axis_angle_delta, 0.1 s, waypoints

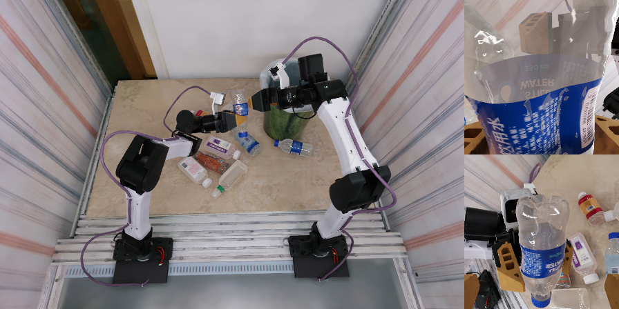R 378 -94 341, 29 81 -51, 59 -58 -57, 92. L 364 -48 275, -1 -98 20, -66 16 73, 55. Camera -161 -1 969, 49 -1 -87, -2 -100 0

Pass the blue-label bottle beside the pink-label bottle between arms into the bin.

right position: 0.1 0.1 -0.2; rotation: -0.60 -0.09 0.79 0.3; gripper: 9.3
left position: 0.0 0.0 -0.1; rotation: -0.40 -0.74 -0.53 0.1; gripper: 1.4
